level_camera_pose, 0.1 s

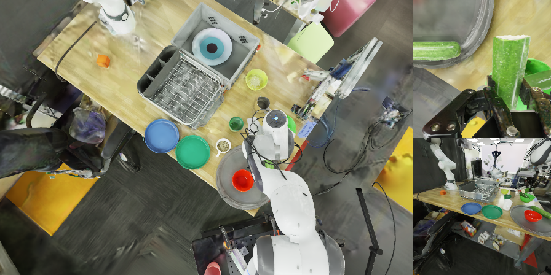R 309 1167 203, 18 98 -1, -8 2 100, 36. Camera 1328, 0 99 16, 100 0 0
R577792301518598499492502600036

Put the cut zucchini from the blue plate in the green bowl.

R593793306523597501498500600000
